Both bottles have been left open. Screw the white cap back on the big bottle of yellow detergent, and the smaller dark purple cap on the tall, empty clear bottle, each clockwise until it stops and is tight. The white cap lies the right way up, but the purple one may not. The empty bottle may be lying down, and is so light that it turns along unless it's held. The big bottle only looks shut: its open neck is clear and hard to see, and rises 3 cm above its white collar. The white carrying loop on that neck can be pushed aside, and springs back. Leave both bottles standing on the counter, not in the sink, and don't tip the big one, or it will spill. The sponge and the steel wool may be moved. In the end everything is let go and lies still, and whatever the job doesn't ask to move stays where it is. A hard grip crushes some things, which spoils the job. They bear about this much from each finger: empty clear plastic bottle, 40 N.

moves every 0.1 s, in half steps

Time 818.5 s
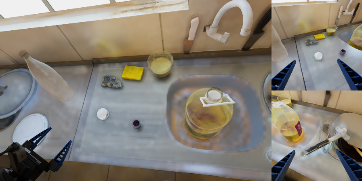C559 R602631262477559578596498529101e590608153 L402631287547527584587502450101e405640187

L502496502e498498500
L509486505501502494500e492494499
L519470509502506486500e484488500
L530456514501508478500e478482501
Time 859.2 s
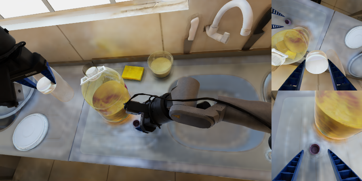C559 R464665305436576509512499599059e568607271 L408593317499600500403499477052e413537253

R469572498e464520503
R485542496e478512501
R496512499
hold
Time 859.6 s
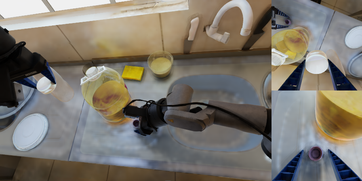C559 R462672305436576508512499599059e564609271 L408593317499600500403499477052e413537253

hold
hold
R498500500500498500460
R500500500500498500460
R500500498500500500460
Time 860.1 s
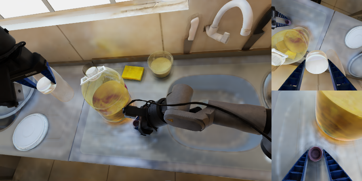C559 R461673305436577508511499599035e564609271 L408593317499600500403499477052e413537253

R500498498500500500467
R500498500500500500467
R500500502500500500467
hold
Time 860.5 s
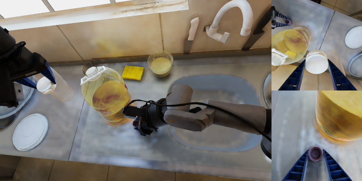C559 R461673305436576508511499599035e564609271 L408593317499600500403499477052e413537253

hold
R500486500
R500474500
R500468502
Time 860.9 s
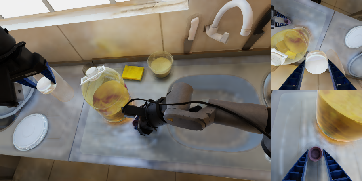C559 R461670304436577508511499599035e564608272 L408593317499600500403499477052e413537253

R500468502
R500478502
R500490502
hold
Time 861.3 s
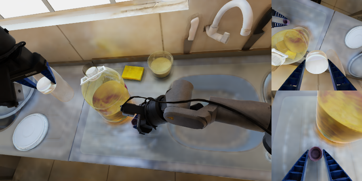C559 R461666304436576508511499599035e565606272 L408593317499600500403499477052e414537253

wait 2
L508494511504506501490e506498503
L532476542510518503490e531498522
L565460574517534504490e559504545
L588462587517544504490e572512557
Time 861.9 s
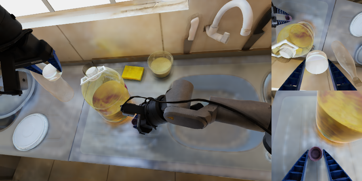C559 R461666305436576508511499599034e565606272 L417588328498600509400499495052e420537257

L591476578514542502490e568520555
L566492552508528501490e545516536
L527498521504510501490e518508516
L505500503
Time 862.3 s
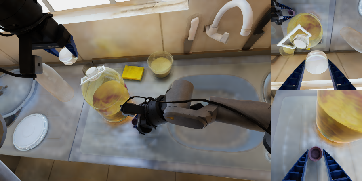C559 R461666305436576508511499599034e565606272 L428585337499599514401497511052e429540264

hold
hold
hold
L510504497498500500490
L521506491496500499490
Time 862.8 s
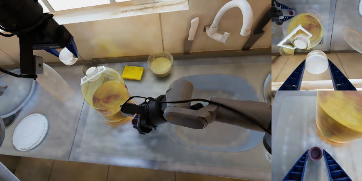C559 R461666305436576508511499599034e565606272 L429586336499599514401498511052e429539264

L529508488494502499490
L521504489
L519506489496500501490
L523508489496500501490
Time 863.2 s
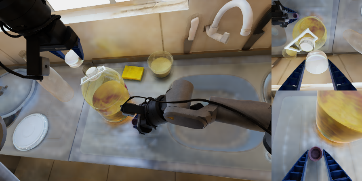C559 R461666305436576508511499599034e565606272 L433587334499599510401498511052e430539264

L523510491496500501490
L523510491494500501490
L521512491494500501490
L515510494494500501490
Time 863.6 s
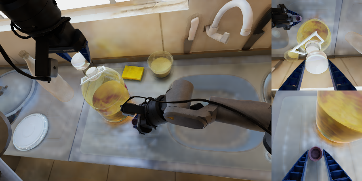C559 R461666305436576508511499599035e565606272 L438589332499600507401498511052e432539264

L511512494494502499490
L513514494494502499490
L507510495
L505512495494500501490
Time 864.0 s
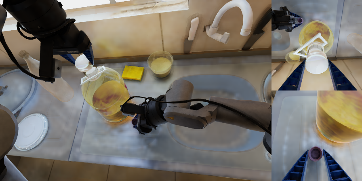C559 R461666305436576508511499599035e565606272 L440591331500600503401499512052e433540265

L505516495492500501490
L504512497
L502510500e491506505
L500512500e486504502
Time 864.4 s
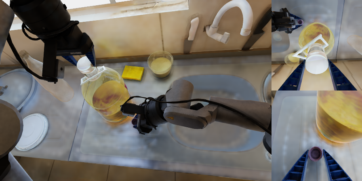C559 R461666305436576508511499599035e565606272 L440594331499600501401499512052e433541267

L502514498
L500512500
L500510500
L500510500
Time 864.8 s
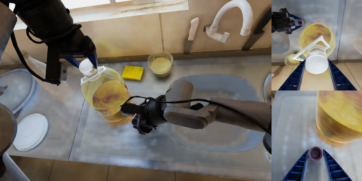C559 R461666305436576508511499599035e565606272 L440596331499600500401499512052e432541266

L500506500
L500506500
L498508500
L498508500
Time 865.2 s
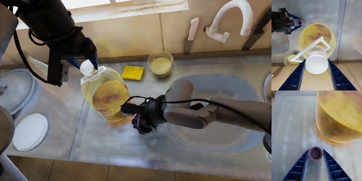C559 R461666305436576508511499599035e565606272 L440598331499600500401499512052e431541266

L500508500
L500508500
L500508500
L500508500
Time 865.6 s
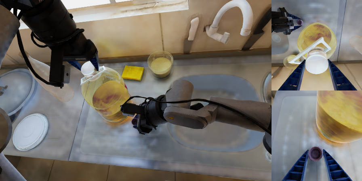C559 R461666305436576508511499599035e565606272 L440599331499600500401499512052e430541266

L500508500
L500504500
Le490504503
L500504500e490506503
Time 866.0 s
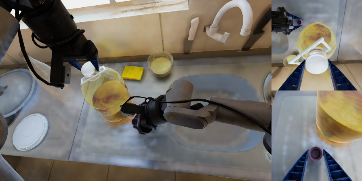C559 R461666305436576508511499599035e565606272 L440600331499600501401499512052e430541266

L500504500
hold
hold
hold
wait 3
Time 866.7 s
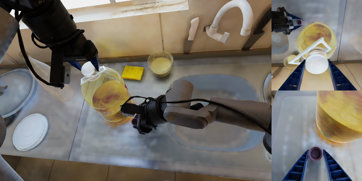C559 R461666305436576508511499599035e565606272 L440600331499600501401499512052e429541266

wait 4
L500506500
L500510500
L500510500
L500510500
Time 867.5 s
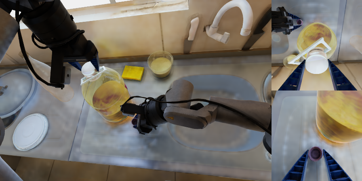C559 R461666305436576508511499599035e565606272 L440600331499600501401499512052e429541265

L500508500
L500508500
L500508500
L500508498
L500508498
L500508500
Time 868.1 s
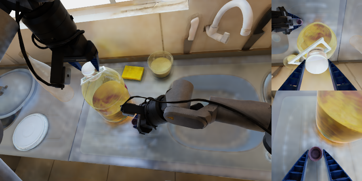C559 R461666305436576508511499599035e565606272 L440600331499600501401499512052e428541265

L500508500
L500508498
L500508498
L500508500
L500508500
L500508498
L500508498498540500490
L500508500498582500490
L500506500498594500490
L500506500498594500490
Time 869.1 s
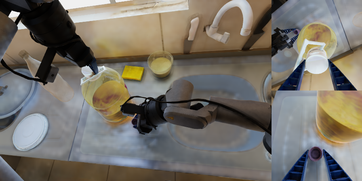C559 R461666305436576508511499599035e565606272 L441600331500600501420499559052e427542266

L498506500498552500490
L500500500500500500490
L500500500500500500490
L498500500500522502490
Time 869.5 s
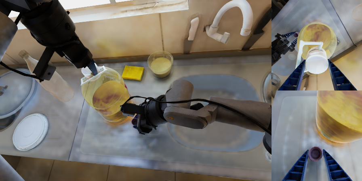C559 R461666305436576508511499599035e565606272 L441600331500600501429499570052e426542266

L500500500500508500490
hold
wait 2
L498502500500520500490
L500502500500538500490
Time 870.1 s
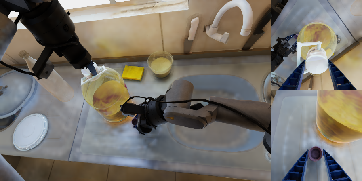C559 R461666305436576508511499599035e565606272 L441600331500600501438499579052e426543267

L500504500500544500490
L498504500500544502490
L498504500500544500490
L498506500498544500490
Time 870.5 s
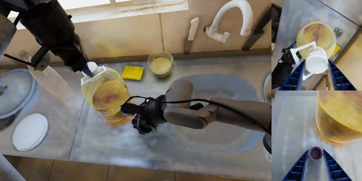C559 R461666305436576508511499599035e565606272 L441600330500600501468499595052e425543267

L498506500498544500490
L498506502500544502490
L498508502500542502490
L498508502500544500490
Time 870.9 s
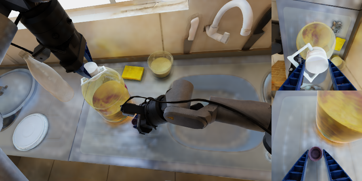C559 R461666305436576508511499599035e565606272 L442600330500600501501499600052e425545268

L498508502500544500490
L498508502500544500490
L498508502498544502490
L498508500498544502490e511502505
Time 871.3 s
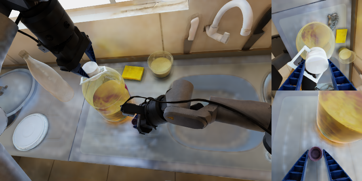C559 R461666305436576508511499599035e565606272 L442600330501600501534499594052e425546269

L496508499498526502490e508498501
L494506501
L494508499
L494508499
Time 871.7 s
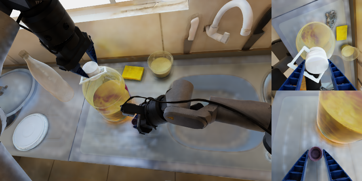C559 R461666305436576508511499599035e565606272 L442601330501600501541498591052e425545269

L494506499
L494506499
L494506499
L494506499
L494508499
L494508499
L494506499
L494506499
L494506499
L494508499498516502490
L494510499498534502490
L496512501498538502490
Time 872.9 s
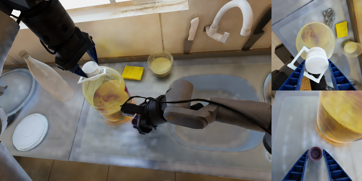C559 R461666305436576508511499599035e565606272 L442601330501600501555498584052e425546269

L496512501498538502490
L496512499498522502490
L500500500500500500490
L500500500500500500490
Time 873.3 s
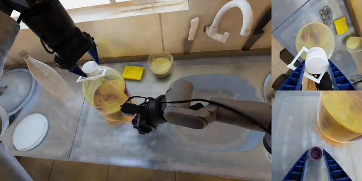C559 R461666305436576508511499599035e565606272 L442601330502600501563498578051e425546270

L498492500
L498492500
L500494500
L500494500
